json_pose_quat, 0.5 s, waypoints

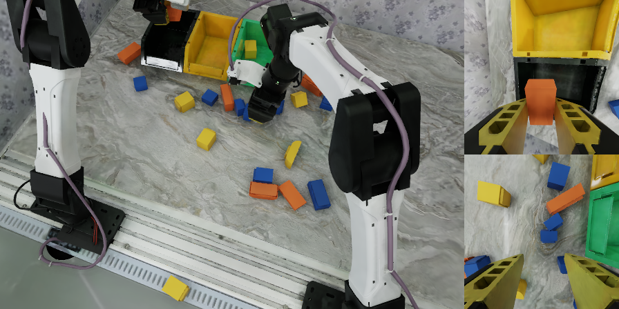R 363 9 73, -3 28 -96, 100 6 -1, 59. L 523 313 118, 31 -19 -93, -95 -14 -29, 31. Camera -73 -84 704, 41 15 -90, 34 -94 0
{"right": {"position": [0.363, 0.009, 0.073], "rotation": [0.108, -0.679, -0.721, -0.092], "gripper": 0.059}, "left": {"position": [0.523, 0.313, 0.118], "rotation": [0.032, -0.733, 0.654, -0.183], "gripper": 0.031}}

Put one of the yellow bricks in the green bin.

{"right": {"position": [0.372, 0.032, 0.037], "rotation": [0.105, -0.681, -0.717, -0.102], "gripper": 0.060}, "left": {"position": [0.537, 0.305, 0.053], "rotation": [0.032, -0.731, 0.657, -0.184], "gripper": 0.018}}
